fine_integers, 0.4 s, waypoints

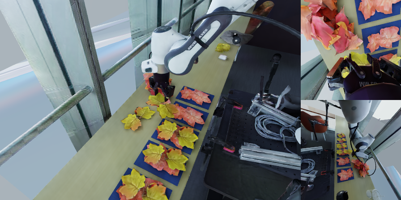R 629 30 85, -3 -1 -100, -97 23 3, 63. Camera 345 637 682, 37 -64 -68, -87 -50 0
62870,3048,8532,19319,-24324,-160,6261

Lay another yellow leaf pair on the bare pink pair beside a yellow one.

57895,379,7155,24579,-18248,870,4139
